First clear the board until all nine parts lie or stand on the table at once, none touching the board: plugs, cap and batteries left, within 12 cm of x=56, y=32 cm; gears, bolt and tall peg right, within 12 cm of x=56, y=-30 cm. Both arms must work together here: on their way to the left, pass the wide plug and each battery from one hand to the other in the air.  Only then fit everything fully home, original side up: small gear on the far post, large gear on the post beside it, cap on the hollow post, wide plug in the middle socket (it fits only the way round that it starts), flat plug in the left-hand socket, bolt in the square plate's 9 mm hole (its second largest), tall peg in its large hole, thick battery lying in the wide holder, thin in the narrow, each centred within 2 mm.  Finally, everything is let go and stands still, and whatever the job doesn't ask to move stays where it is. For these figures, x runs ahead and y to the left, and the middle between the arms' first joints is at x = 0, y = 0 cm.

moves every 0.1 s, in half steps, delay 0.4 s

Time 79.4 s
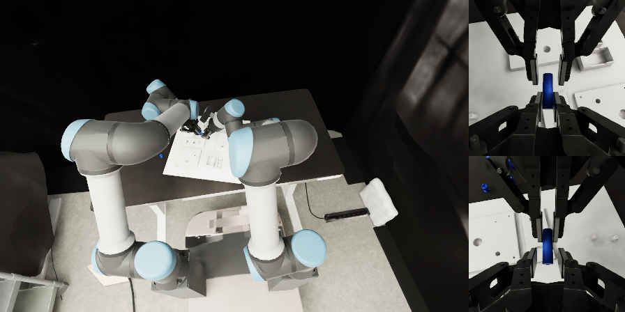C557 R461746441446582519534500594028 L454746445554582480465500406013

R675516520471564484505 L433438487500496500490
R694522527467578479505 L412446471500492500490
R706526532464584477507 L375474450500488500490
R712528534462588477507 L347500434500484500490
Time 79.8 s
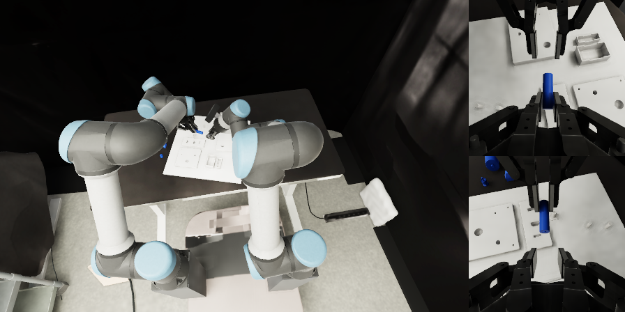C557 R469745440448583520538502592028 L449743446554582480465500406013

R716528535462590477506 L326520420500482500490
R716528535462590477505 L314534413500482500490
R718526535462590477506 L308540409500482500490
R718526535462590475506 L306542409500482500490
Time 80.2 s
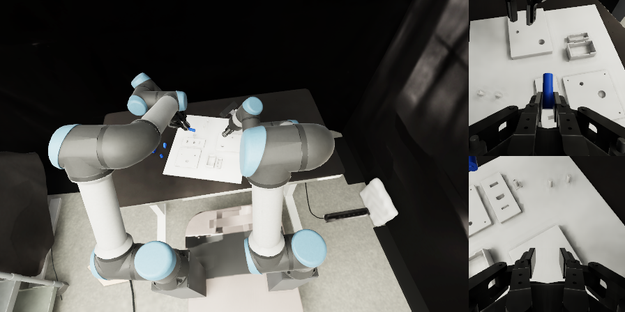C557 R494748444463590522567509573033 L437737443554582482468500405013

R714526535462590475506 L307546407500482500490
R712528534462588477505 L307550407500480500490
R688526531465580479500 L326568416500482500490
R667524525469570482500 L345584426500484500490
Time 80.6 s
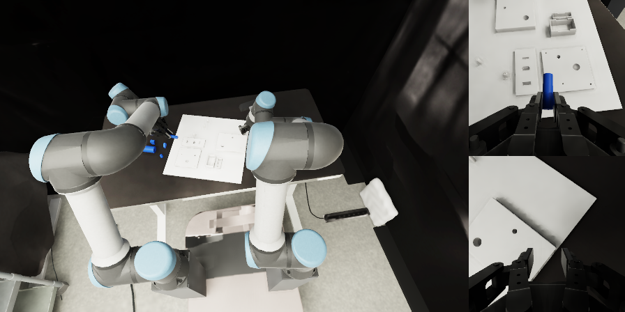C557 R520751449480596518590511541037 L415741433556582486476500403013

R629518518477554486500 L390600445500488500490
R597514514483540489500 L427608462500492498490
R567512509487528493500 L460596477
R548510508490518495500 L479582486
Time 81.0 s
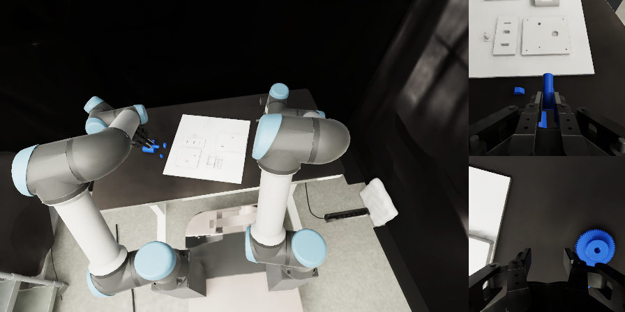C557 R544754453494600508600506506042 L393747423556582491483500401013

R530508504494512498500 L491560491
R518508501496506498500 L494542494
R512506501 L496528496
R508506501 L498520496
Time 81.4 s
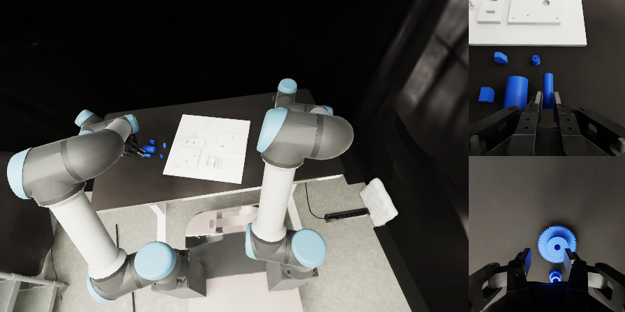C557 R554755454499600502600501490042 L385757419557582493486501401013

R506504500 L498514496498500500514
R504504500 L498510496498500500513
R504504500 L498508496498500500513
R502504500 L498506496498500500513
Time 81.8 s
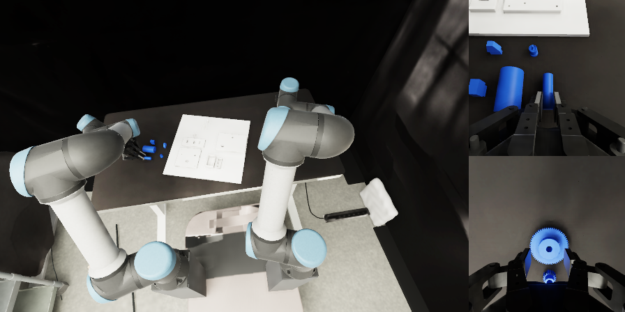C557 R557755455500600500599500487042 L384762419557582493486501401013

L498506496498500500513
L498504496
hold
hold
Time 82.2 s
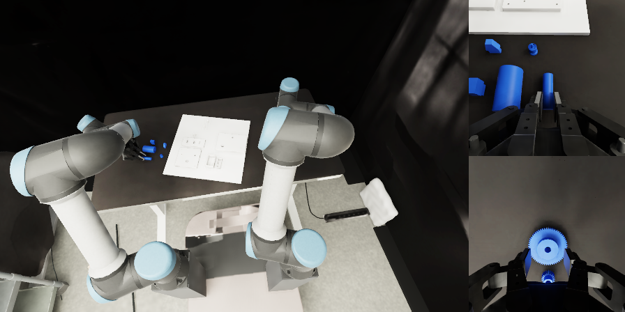C557 R557756455500600500599500487042 L384763418557582493486501401027

hold
hold
hold
L502488502
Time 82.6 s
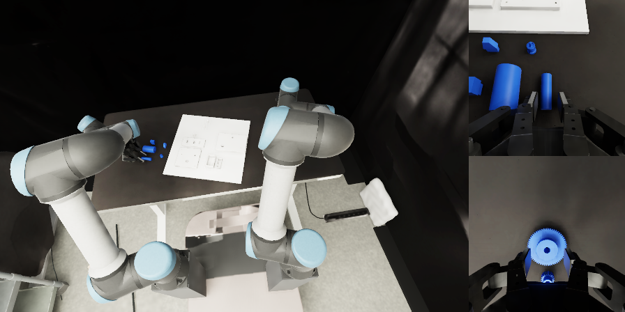C557 R558756455500600500599500487042 L384764418557582492486500401027

L502476502
L504448502500498502500
L508422505500494506500
L521420508497480518500
L537426513494466528500
L559442515490444545500
L575456518488428557500
L587464519485416567500
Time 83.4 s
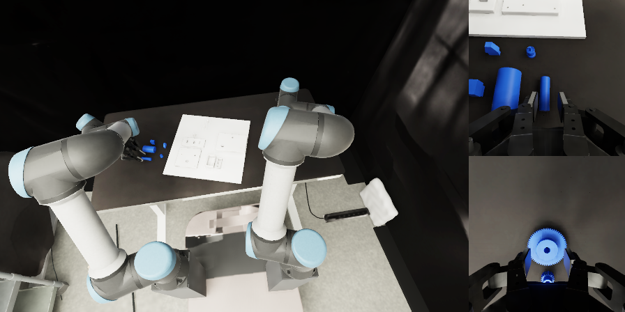C557 R558756455500600500599500487042 L384759418556582492487499401027

L595468519484408573500
L591474519487412569500
L587480519489418565500
L569500515492434552500
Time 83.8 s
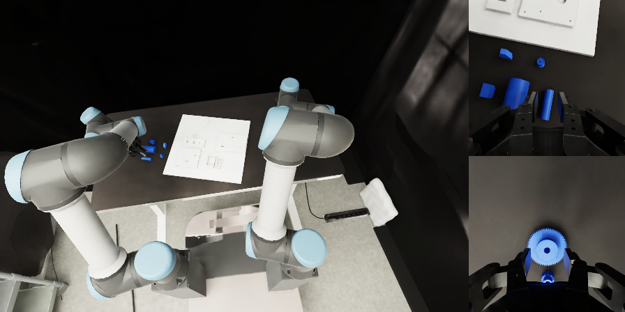C557 R558756455500600500599500487042 L391752419540592498512493401027

L553518512495450540500
L535528509498468526500
L524532506499482516500
L514528503499490508500
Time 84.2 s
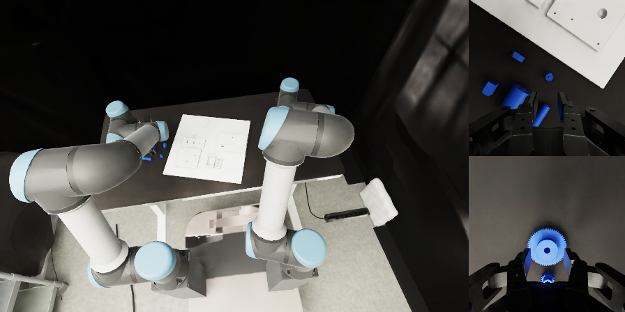C557 R558756455500600500599500487042 L402750421512599500548495413027

L508522501
L506516500
L504510500
L504506500
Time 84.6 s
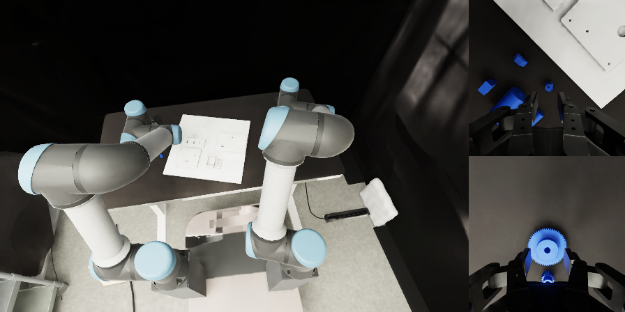C557 R557756455500600500599500487042 L405753422501600500560499420027

L504502500
L504502500
L504500500
hold
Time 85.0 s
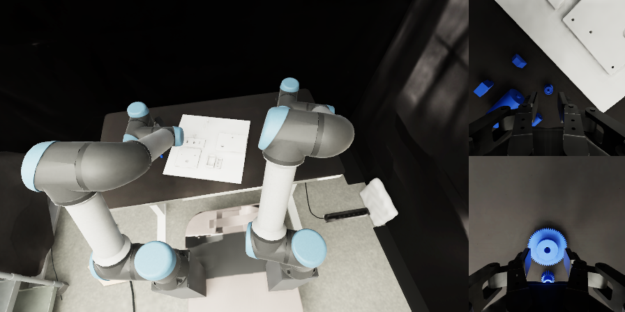C557 R557756455500600500599500487042 L406755422500600500560500420027

hold
hold
hold
hold
hold
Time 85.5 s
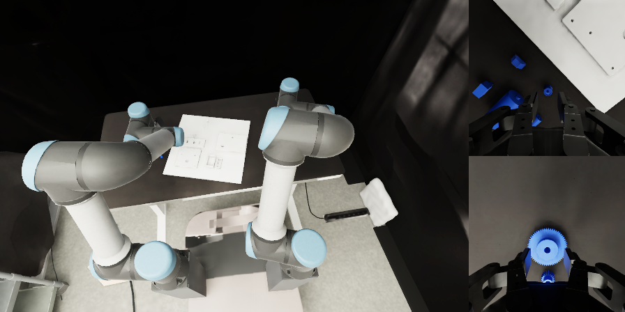C557 R557756455500600500599500487042 L406755422500600500560500420027

R500512500 L500508500
R500524498 L500518500
R500534498 L498534500
R500542498 L498546500
R500540498 L498546500
R500534498 L498544500
R500524498 L498534500
R500518498 L498524500
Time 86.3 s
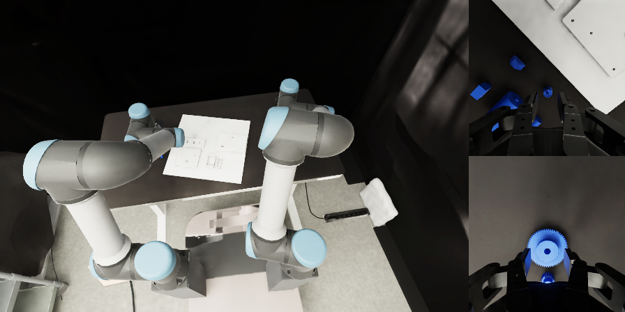C557 R557758455500600500599500487042 L406758422500600500560500420027

R500512498 L498516498
R500510498 L498510498
R500506498498502500460 L498506498
R500504500498502500460 L498504500
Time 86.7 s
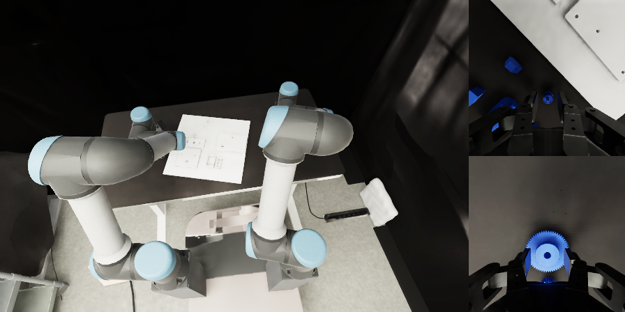C557 R557761455500600500599500487042 L406762422500600500560500420027

R500502500500502500460 L498502500500500500473
L498502500500500500473
R500496502500500500468 L498500500500500500473
R500494500500500500469
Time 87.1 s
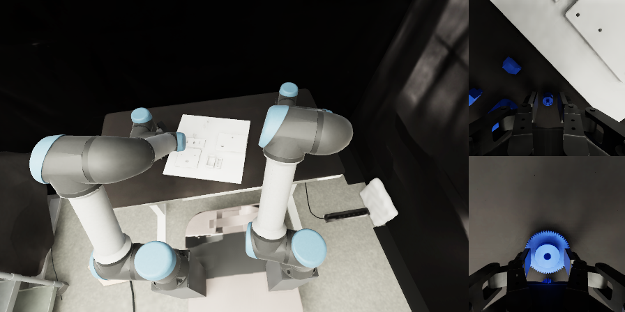C557 R557762454500600500599500486042 L406763422500600500560500420027

R500494500500500500469 L500498500500500500481
R500494500500500500469 L500498500500500500488
R500494500 L500498500500500500488
R500494500 L500498500500500500488
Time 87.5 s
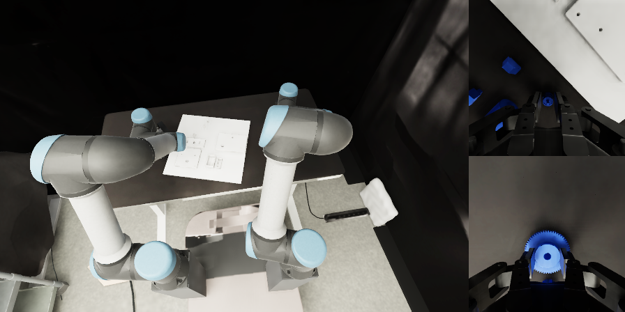C557 R557762454500600500599500486031 L406764422500600500560500420012

R500494500
R500494500
R500494502
R500494502
R500496502
hold
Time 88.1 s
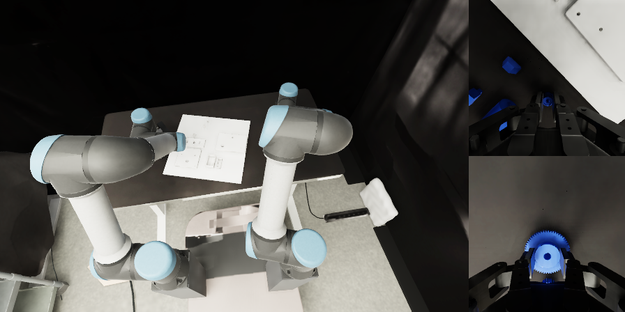C557 R557762454500600499599500486031 L406764422500600500560500420012

hold
hold
hold
L500488502
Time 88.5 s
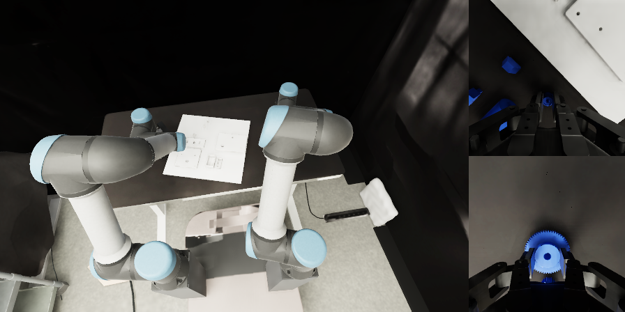C557 R557761454500600499599500486031 L406764422500600500560500420012

L500476502
L511452509502502500490
L521430518502504500490
L555424544506512500490
L587424569508518499490
L619436593510524499490
L642446609512526499490
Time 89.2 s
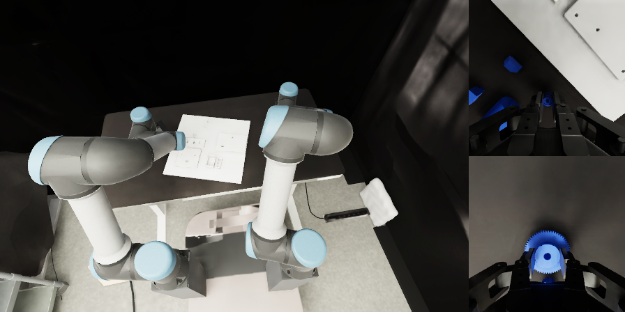C557 R557761454500600500599500486031 L406760422500600500560500420012

L655456618514530497490
L663466623514530497490
L653488616512530497490
L644506607512528499490
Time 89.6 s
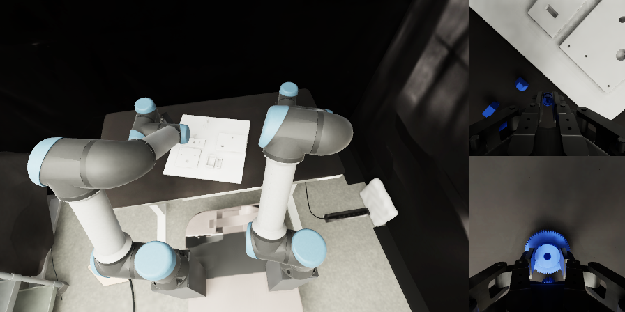C557 R557761454500600500599500486031 L417751431501600503554502416012

L610532581508520499490
L582554558506514498490
L551558536504508500490
L531556520
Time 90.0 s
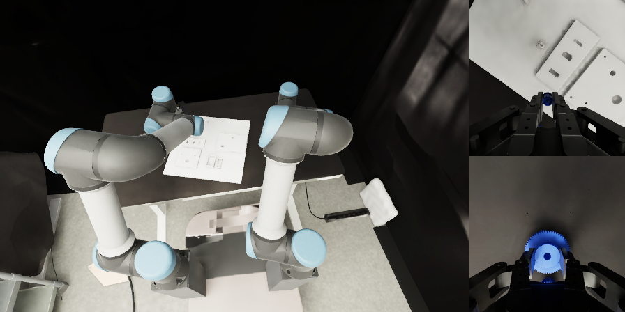C557 R557761454500600500599500486031 L435747445502600509543507410012

L517544511
L510532505
L508522501
L506516498
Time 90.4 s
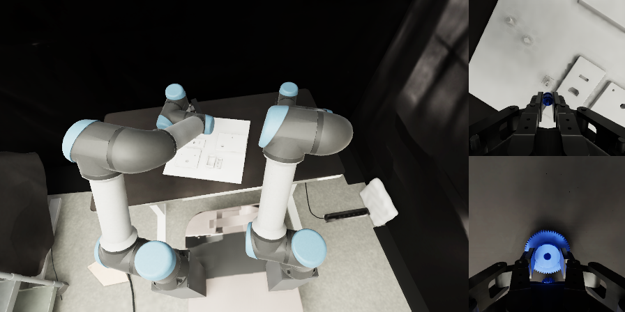C557 R557761454500600500599500486031 L443752451503599511539509408012

L504514498
L504512498
L504510498
L504508498
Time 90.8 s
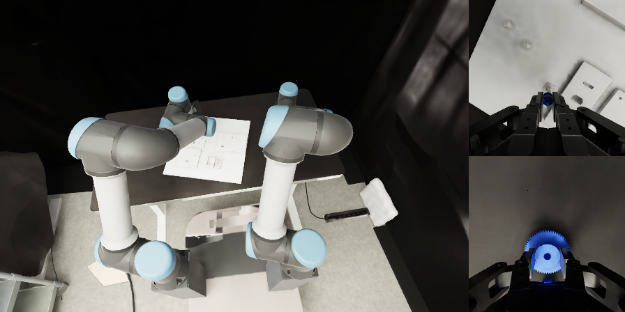C557 R557761454500600500599500486031 L444755453503599512538510408012

L502506498
L502504498
hold
hold
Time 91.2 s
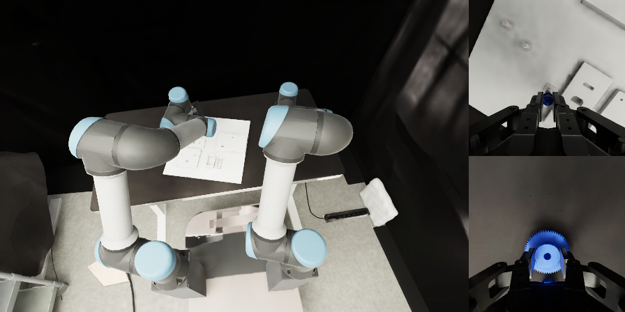C557 R557761454500600500599500486031 L445756453503599512538510408012

hold
hold
L500500500
L500502500
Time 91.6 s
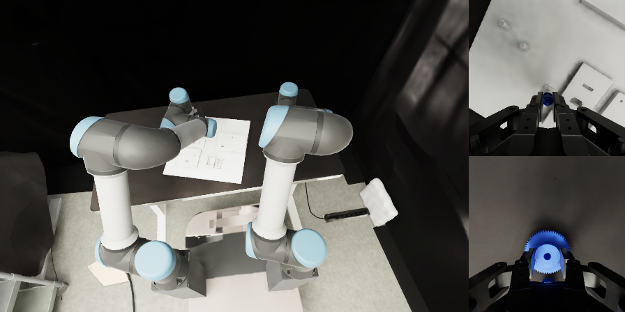C557 R557761454500600500599500486031 L445757452503599512538510408012

L500504500
L500506500
L500506500
L500506500
L500506500
L500506500
L500506500
L500506500
L500506500
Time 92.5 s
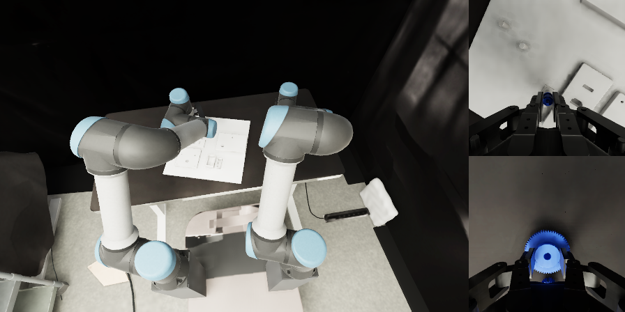C557 R557761454500600500599500486031 L445757452503599512538510408012

L500506500
L500506502
L500506502
L500508502496502500490
L500508500
L500506500492500501490
L500504500488500501490
L500504502486500503490
L500502502482500503490
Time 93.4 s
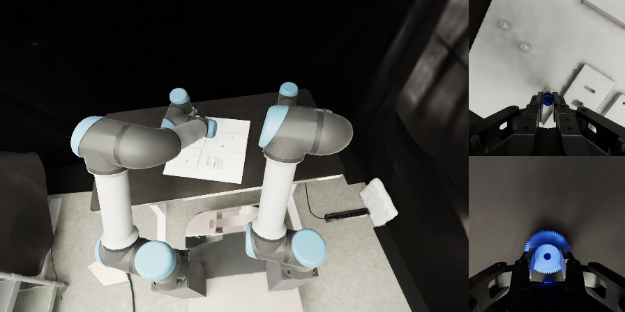C557 R557761454500600500599500486031 L445758453503599512538510408012

L500502502482500503490
L500502502484500503490
L500500500488500503490
L500500500492500501490
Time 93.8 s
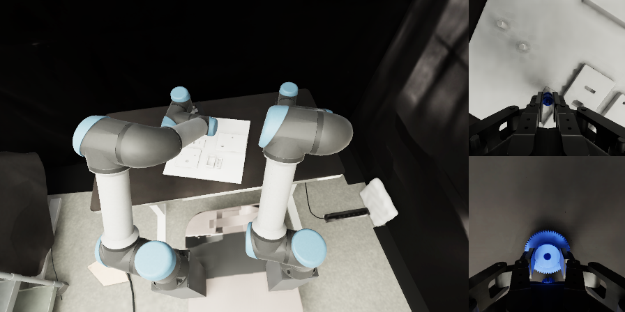C557 R557761454500600500599500486031 L445759453502600507537506407012

hold
hold
hold
hold
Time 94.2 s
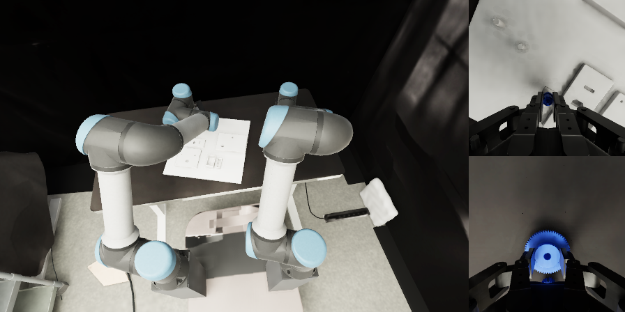C557 R557761454500600500599500486031 L445759453501600501537501407012

L500502500
L500504500
L500504500
L500504500
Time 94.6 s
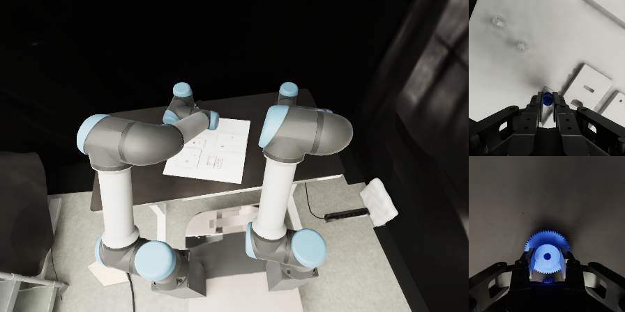C557 R557761454500600500599500486031 L445759453500600500537500407012

L500502500500500500514
L500502500500500500513
L500502500500500500513
L500502500500500500513
L500502500500500500512
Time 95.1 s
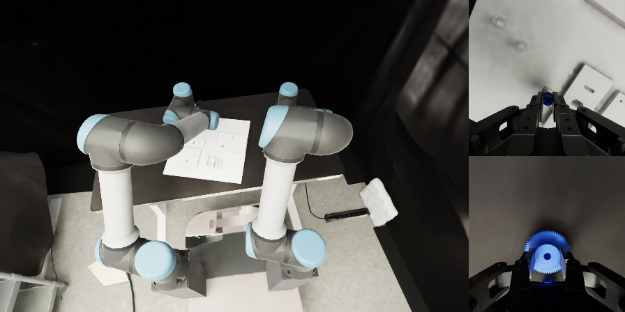C557 R557761454500600500599500486031 L445759453500600500537499407012

hold
hold
hold
R500488500 L500484500
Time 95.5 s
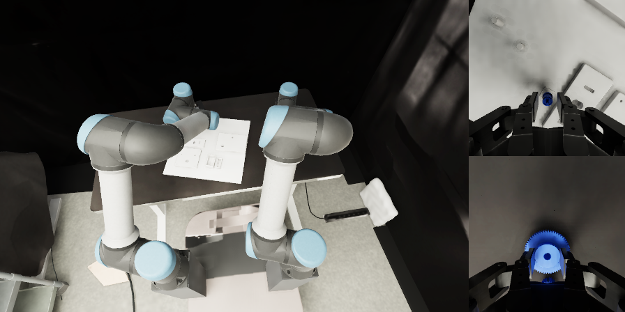C557 R557761454500600500599500486031 L445759453500600499537499407025

R500476500 L500470500
R492448501 L492442497502494500500
R482420505 L482416495502488500500
R439414511 L449414482502460500500
R400414516 L416422467502436500500
R356430521504500500490 L381442453502408500500
R326444525 L356462441500388500500
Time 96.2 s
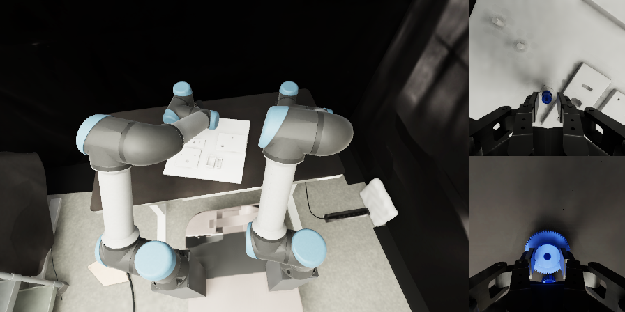C557 R557758454500600499599500486031 L445756453500600499538499408025

R305458525 L341478433500376500500
R293466526504500502490 L333488431500370500500
R287474526 L350510436500384500500
R285478526504500502490 L370528444500398500500
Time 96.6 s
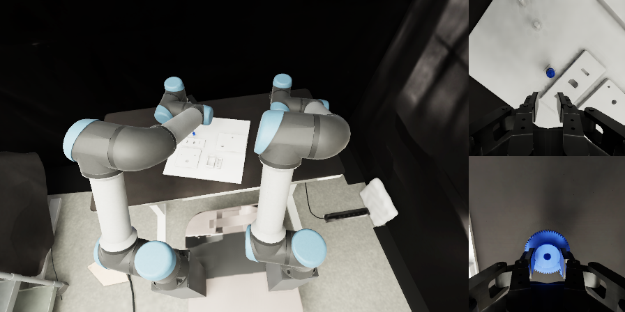C557 R544750456500600499599500486031 L435748449500600500563500422025

R283480525 L407538461500428500500
R283480525 L440542473502452500500
R283482525504500502490 L465534485502474500500
R283482525 L481528490500486500500
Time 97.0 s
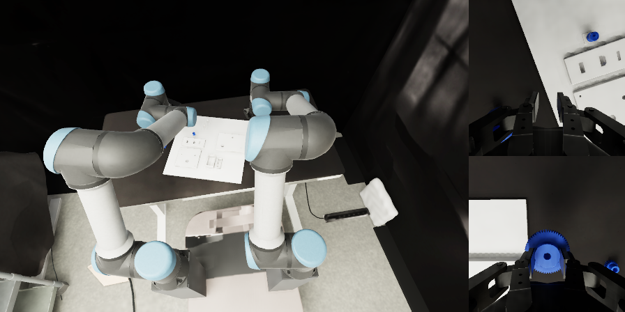C557 R520746459499600501599501486031 L416748441500600499593499463025

R283484525 L488518495500494500500
R283486525504498502490 L494512496
R302504523 L496506498
R320520520 L496504498
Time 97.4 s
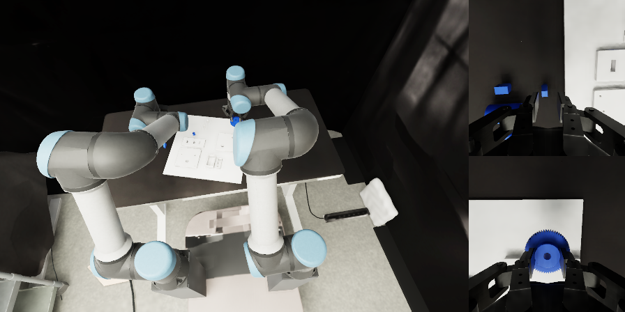C557 R494744462499600502599501486031 L409753438501600500598499481025

R367546514 L496502498
R407566509 L496502498
R445566506 L496502498
R470560504
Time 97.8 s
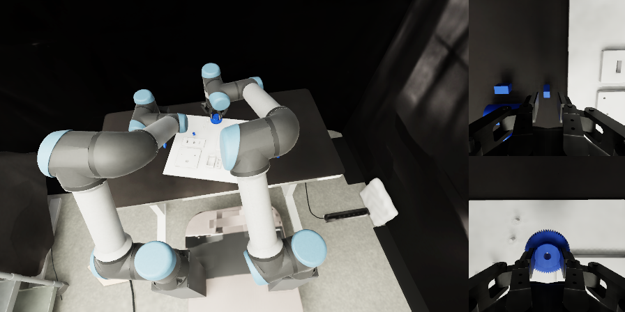C557 R472743465498600503599502486031 L409754438501600500598499482025

R484544503
R492532503
R496520502
R498512500
